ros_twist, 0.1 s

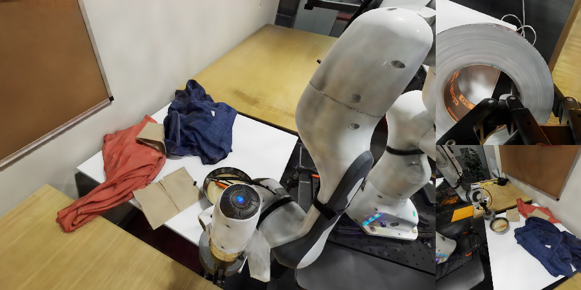R 407 298 55, 1 1 -100, -10 99 1, 37. Camera 408 506 719, 15 -71 -69, -96 -28 8

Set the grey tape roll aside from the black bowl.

twist: {linear: {x: 0.033, y: 0.144, z: 0.000}, angular: {x: 0.00, y: 0.00, z: 0.00}}
gripper: {position: 0.000}
